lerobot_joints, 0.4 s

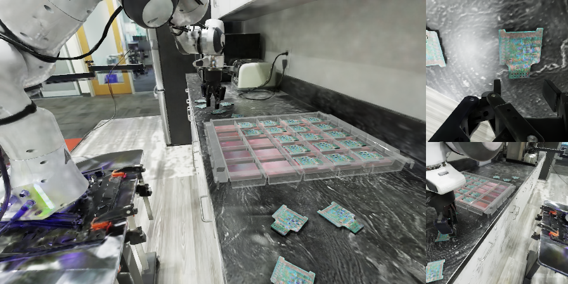R joints -9 54 59 -94 -49 111 -148, 517 394 40, -7 -6 -100, 52 -85 2, 55. Camera 334 -521 324, 17 88 -45, 98 -21 -3
{"j1.pos": -8.6, "j2.pos": 54.5, "j3.pos": 59.0, "j4.pos": -93.9, "j5.pos": -49.4, "j6.pos": 111.1, "j7.pos": -148.1, "grip.pos": 63}

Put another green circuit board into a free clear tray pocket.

{"j1.pos": -9.0, "j2.pos": 55.3, "j3.pos": 59.6, "j4.pos": -92.4, "j5.pos": -48.6, "j6.pos": 109.8, "j7.pos": -151.8, "grip.pos": 63}
